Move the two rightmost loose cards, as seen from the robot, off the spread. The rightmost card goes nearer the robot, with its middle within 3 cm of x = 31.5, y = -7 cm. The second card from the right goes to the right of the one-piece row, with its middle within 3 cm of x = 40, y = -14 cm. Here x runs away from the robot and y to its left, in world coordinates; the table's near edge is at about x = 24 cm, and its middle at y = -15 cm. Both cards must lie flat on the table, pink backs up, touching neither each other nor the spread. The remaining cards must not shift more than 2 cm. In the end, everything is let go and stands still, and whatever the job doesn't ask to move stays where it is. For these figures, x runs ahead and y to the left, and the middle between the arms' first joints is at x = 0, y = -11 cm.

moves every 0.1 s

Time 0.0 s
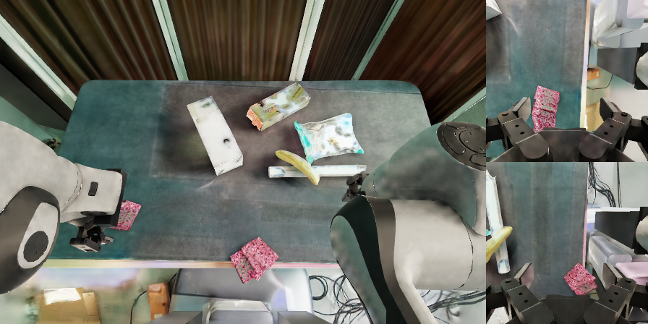C566 R555646278498600497500497400085e555559162 L429642280499600500499500400085e429560161

L500500500500500500460
L500500500500500500460
L500500500500500500460
L500500500500500500460
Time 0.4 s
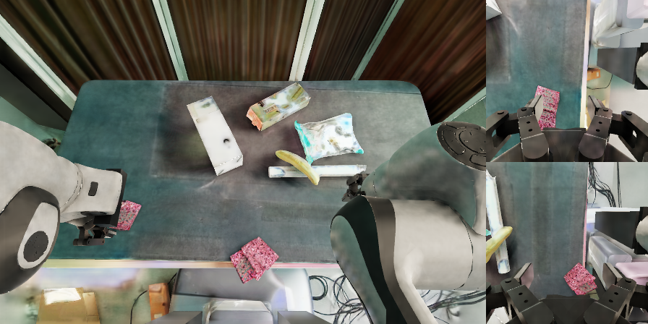C566 R555646278498600497500497400085e555559162 L429642280499600500499500400050e429560161

L500500500500500500461
L500500500500500500472
L500500500500500500485
hold
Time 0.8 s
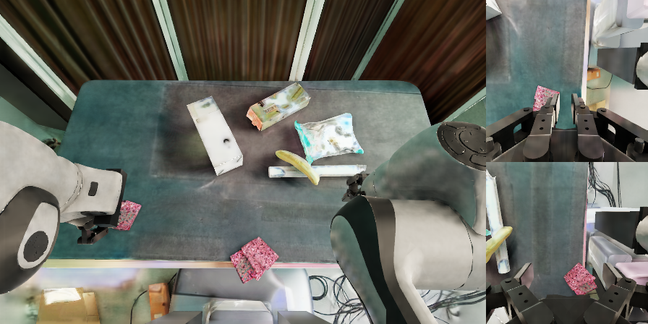C566 R555646278498600497500497400085e555559162 L429642280499600500499500400017e429560161

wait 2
L502501501e499499501
L508504504500499499500e496497506
L517509509500497498500e492494512
L529516514499495497500e487491522
L541525518498492495500e484486533
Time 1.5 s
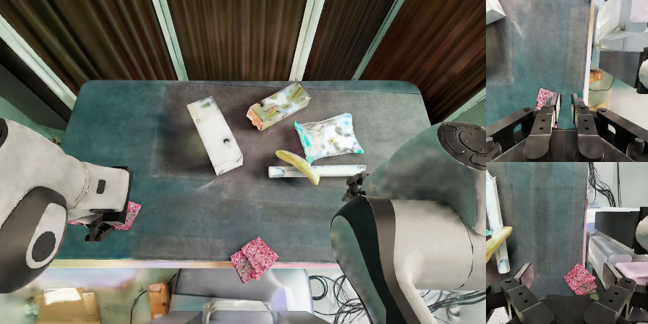C566 R555646278498600497500497400085e555559162 L433643282500600501502501400017e427559163

L553534521497490494500e482483545
L562542521496488493500e484481555
L569548518494486493500e489481563
L575553514493484494500e496483569
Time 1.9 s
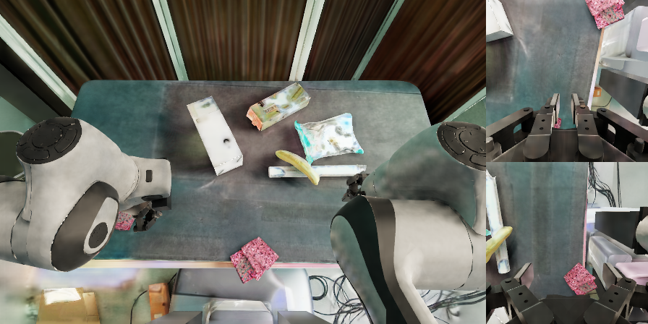C566 R555646278498600497500497400085e555559162 L451653287505600500513500401017e422555175

L578557509493483495500e504485572
L580559503492481496500e513489573
L579562497492480498500e523492572
L577564491493479500500e533497570
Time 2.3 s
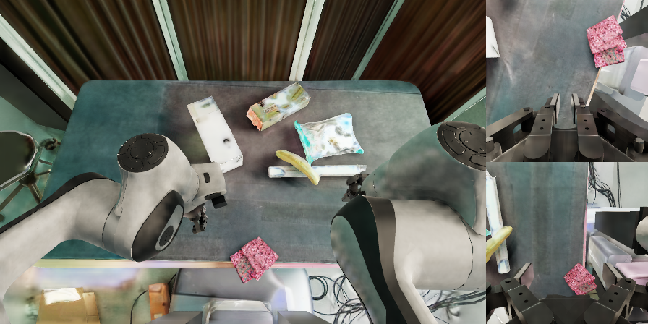C566 R555646278498600497500497400085e555559162 L475669287509600497531494405017e424552193

L573565487494479502500e543501565
L568565482495479503500e551505558
L562564479496479504500e557509550
L554563478498480505500e560512542
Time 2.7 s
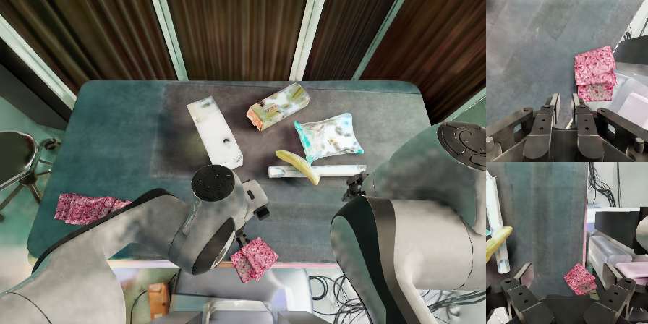C566 R555646278498600497500497400085e555559162 L495687280507600495550492414017e436552208

L548560477499481506500e560515534
L542556476500482505500e559517526
L536550477501483505500e557518517
L529544481503485505500e553518509
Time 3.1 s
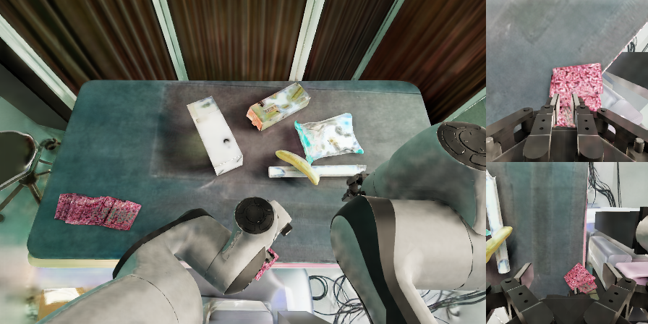C566 R555646278498600497500497400085e555559162 L508702271503600496564495423017e451556215

L521537486503488504500e545516505
L514529492503490503500e536514503
L508521498502493502500e526511502
L504513502502495501500e517507502
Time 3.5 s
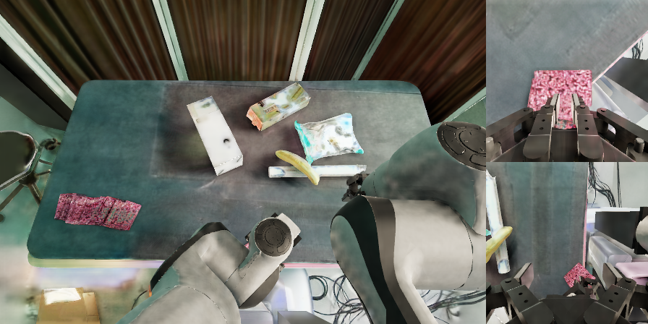C566 R555646278498600497500497400085e555559162 L512709266500600499569499428017e460559215

L502508504501496500500
L501506504501497500500
L501505503
L501505502
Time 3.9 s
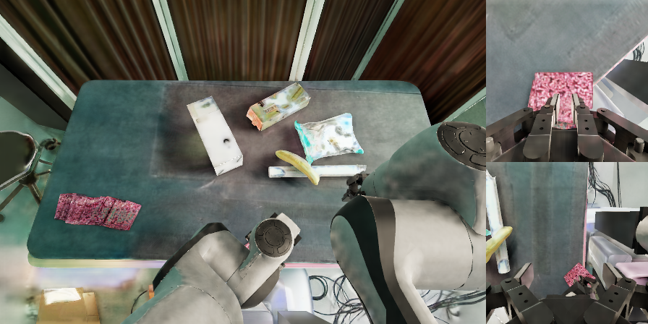C566 R555646278498600497500497400085e555559162 L512710267500600500570500429017e461559215

L501505502
L501505501
L501505501
L501504501
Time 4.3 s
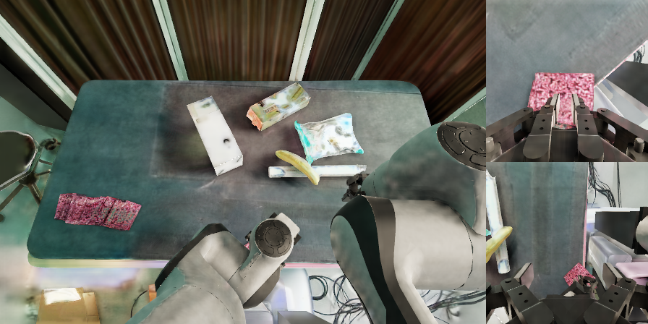C566 R555646278498600497500497400085e555559162 L512711267500600500571500430017e462560216

L501502501
hold
hold
hold
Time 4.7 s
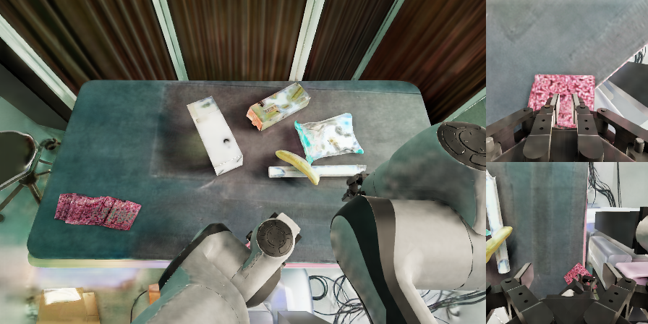C566 R555646278498600497500497400085e555559162 L513711268500600501572501430017e463560216

hold
L499499499
L499499499
L499499499
L499499499
L499499499
L499499499
L499499499
L499499499
L499499499
L499499499
L499499499
L499499499
L497498493499493500517
L495497488499486500517
L492495479499480500517
